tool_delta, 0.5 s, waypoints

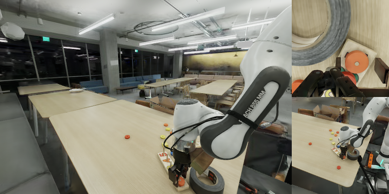R 138 459 390, 0 100 0, -75 0 -66, 53. Camera 488, 0 25 97, 100 1 0

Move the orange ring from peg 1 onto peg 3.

R501498500500500499499
